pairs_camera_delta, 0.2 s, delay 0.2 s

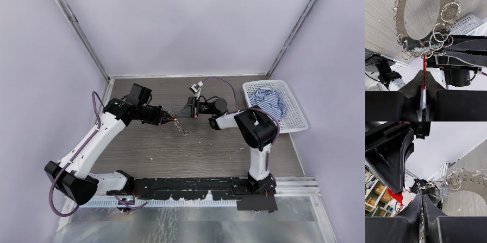R -23 -32 749, -98 -3 -21, -21 -9 97, 3. L -55 -11 708, 49 11 86, 20 -98 1, 3. Camera 856, -3 -49 -87

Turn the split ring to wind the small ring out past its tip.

R: position x=-1 y=+3 z=+4 rotation rx=-0.7 ry=+0.1 rz=+0.1 grip=-3 | L: position x=+3 y=-1 z=+3 rotation rx=-1.4 ry=+0.1 rz=-0.8 grip=-3
